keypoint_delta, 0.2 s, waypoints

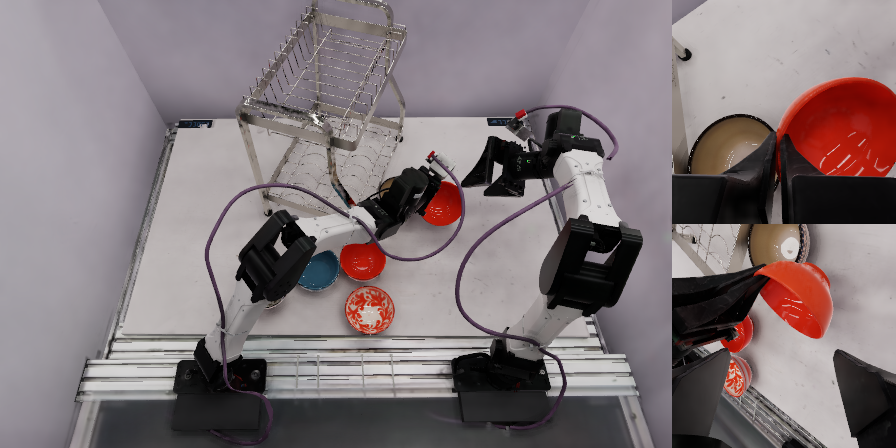R 303 770 556, -62 65 43, 77 62 17, 85. L 199 836 596, 57 35 75, 75 14 -64, 5. Camera 969, -2 86 51, 100 3 0

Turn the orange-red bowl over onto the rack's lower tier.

R506495511491473501473495491 L496480500513458504522456498
